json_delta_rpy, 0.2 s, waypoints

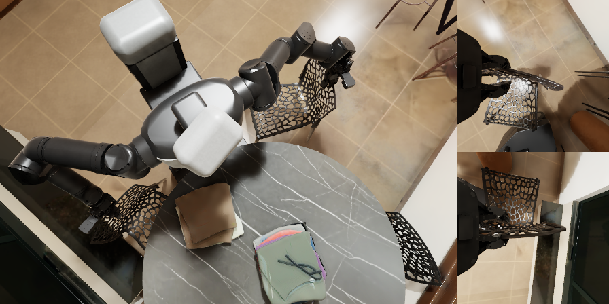R -1 -581 -49, 10 -31 -95, -91 -41 4, 25. L 35 769 -33, 14 1 -99, -26 -97 -5, 26. Camera 240 -35 1203, -15 10 -98, 55 84 0

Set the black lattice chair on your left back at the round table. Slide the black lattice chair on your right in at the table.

{"right": {"position": {"x": 0.0, "y": 0.2, "z": 0.1}, "grip": 0.00}, "left": {"position": {"x": 0.3, "y": -0.2, "z": 0.4}, "rotation": {"roll": 0.0, "pitch": 0.0, "yaw": 1.4}, "grip": 0.00}}
